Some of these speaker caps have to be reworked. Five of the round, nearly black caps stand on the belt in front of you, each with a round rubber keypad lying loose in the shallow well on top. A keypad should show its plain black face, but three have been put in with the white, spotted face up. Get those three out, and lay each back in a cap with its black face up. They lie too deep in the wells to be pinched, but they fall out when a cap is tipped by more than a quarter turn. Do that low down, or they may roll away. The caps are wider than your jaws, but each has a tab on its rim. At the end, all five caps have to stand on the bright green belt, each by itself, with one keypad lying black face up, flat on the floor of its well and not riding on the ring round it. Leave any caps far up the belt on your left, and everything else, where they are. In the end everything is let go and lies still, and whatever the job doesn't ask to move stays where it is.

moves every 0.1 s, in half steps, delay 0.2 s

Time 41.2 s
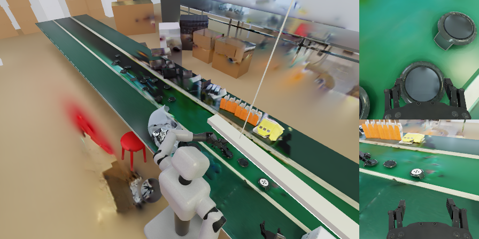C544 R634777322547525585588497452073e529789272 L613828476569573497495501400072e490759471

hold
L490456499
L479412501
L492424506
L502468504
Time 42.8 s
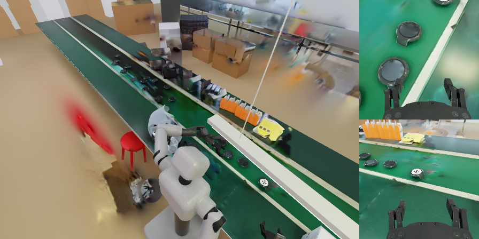C544 R634777322547525585588497452073e529789272 L592805459571564470462499408072e468749475

hold
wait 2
R504504501e503504503
R516514506506502505500e514512509
R531530516512502510500e526524519
R545546527516502516500e542532527
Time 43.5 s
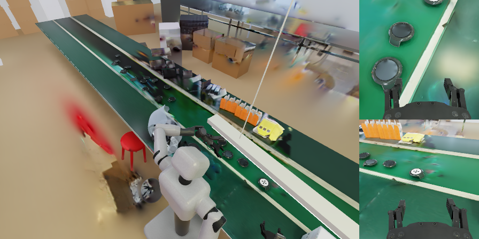C544 R635778322547524585588499452073e531790273 L592805458571564470461500408072e465749475

R558556546520500519500e557538537
R566566568520496522500e570542548
R568574593519492527500e582540555
R566576618517488530500e591534563
R562576641511484530500e597526571
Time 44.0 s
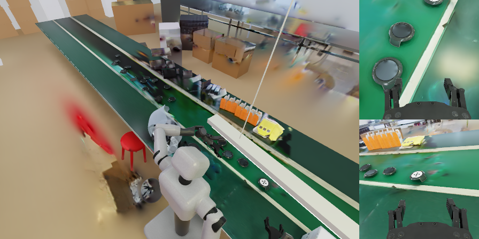C544 R650794335542519589586523454073e545798283 L592804458571564470461500408072e465749475

R555568658504482529500e605516574
R545560668497478526500e606504576
R534552669491476521500e606490576
R527544661485476518500e603478573
R521536643477476515500e599466569
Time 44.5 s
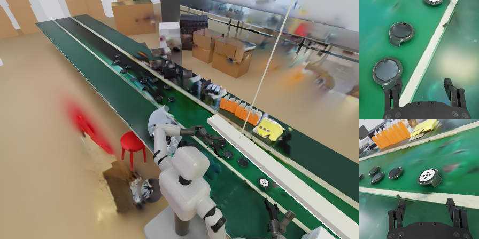C544 R663813374522527594584544468073e570801301 L592804458571564470461500408072e465749475

R521528619473480511500e591458563
R521522593472484505500e579454555
R522520570472488503500e567452548
R523514548473492501500e556454539
R523508529476494498500e545460530
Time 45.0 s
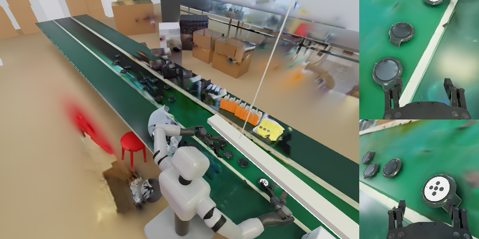C544 R668821403504550587584545470073e591793316 L592804458571564470461500408072e465749475

R520506517481496497500e532468521
R512504507488498498500e518480513
R506502499e507492504
hold
hold
